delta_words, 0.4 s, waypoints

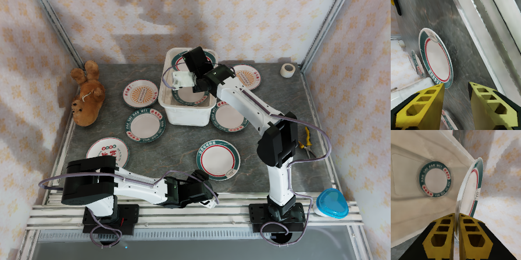R 5 685 630, -13 67 73, -13 -75 65, 5. L 21 899 290, 38 73 57, -42 68 -59, 40. Camera 946, 0 87 50, 100 0 0

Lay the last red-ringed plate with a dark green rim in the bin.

R left 15 down 103 away 28 tipnear 9 ccw 1 tipright 2 close 5 L right 12 down 18 away 12 cw 1 tipright 2 open 1
